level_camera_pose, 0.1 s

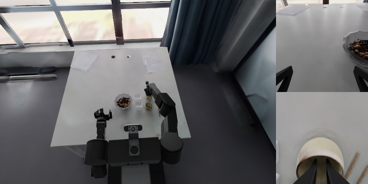R 116 1271 809, -3 100 10, 95 -1 30, 15. L -299 1195 592, -6 34 94, 100 3 5, 99. Camera 1321, 0 83 55, 100 0 0
R529818452497600510595499530015 L425799398494534594600503505099

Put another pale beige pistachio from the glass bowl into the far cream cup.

R529808454496599512594499533015
